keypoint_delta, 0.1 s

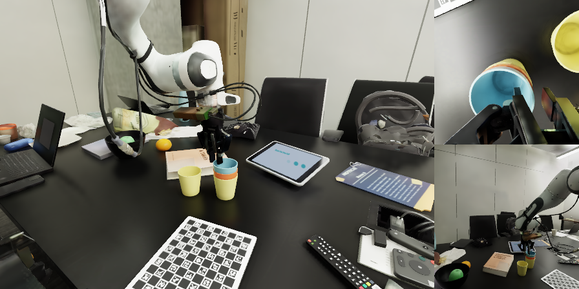R -5 304 654, 9 99 -12, -70 14 70, 30. Camera 427, 0 36 93, 100 1 0

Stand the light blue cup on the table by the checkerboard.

R502507504481504523523495482
